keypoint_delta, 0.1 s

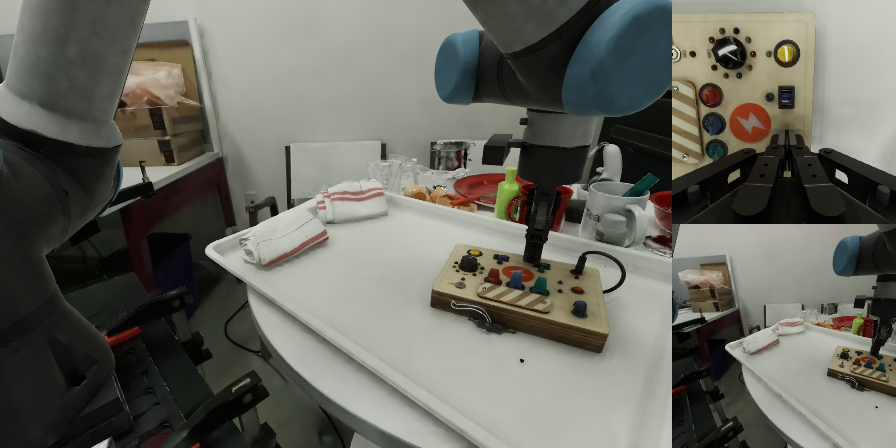R 272 253 443, -1 100 0, 50 1 86, 1. Camera 313, -2 40 92, 100 6 0

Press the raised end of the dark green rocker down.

R500495500503501504499501496
